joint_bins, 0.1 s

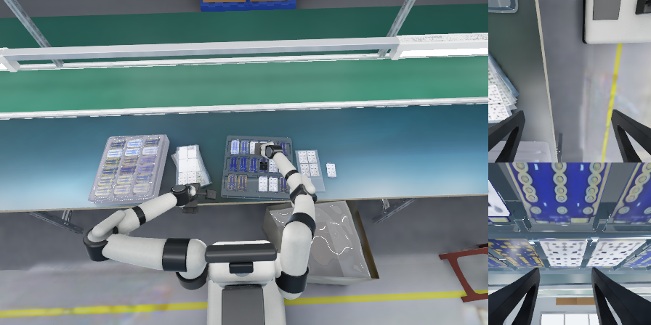R joints -45 14 -41 -56 -106 -35 -33, 645 -130 46, 58 -4 -81, 8 100 0, 52. L joints -76 77 -89 -133 6 43 -55, 300 215 153, -1 -2 -100, -100 1 1, 89. Camera -114 -9 1264, 48 -1 -87, -3 -100 -1

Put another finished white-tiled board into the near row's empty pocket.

128 127 128 130 126 128 129 146 128 128 128 128 128 128 128 252
